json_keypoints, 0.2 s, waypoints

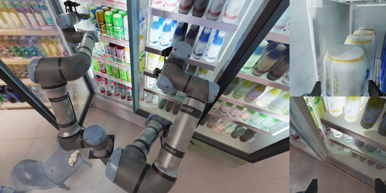R 263 -170 1104, 48 3 -88, 1 -100 -3, 88. L 852 412 1216, 97 -8 -24, -8 -100 0, 76. Camera -332 0 1666, 62 -6 -78, -5 -100 3
{"right": {"points": [205.6, -173.0, 1209.2, 262.8, -115.9, 1105.4, 263.4, -223.5, 1102.4]}, "left": {"points": [735.8, 421.7, 1245.0, 847.8, 363.7, 1215.8, 855.8, 459.9, 1215.5]}}

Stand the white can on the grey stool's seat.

{"left": {"points": [748.0, 420.2, 1243.0, 860.0, 363.9, 1213.6, 867.8, 456.8, 1213.5]}}
